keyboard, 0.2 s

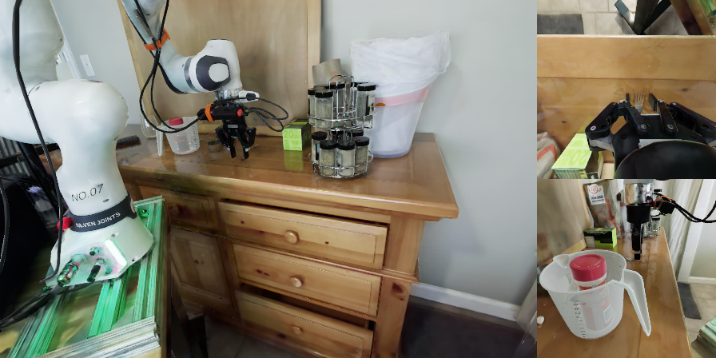R -130 324 827, 1 100 0, -92 1 39, 45. Camera 350, -5 46 89, 100 10 0

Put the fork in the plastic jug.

> f4 x1
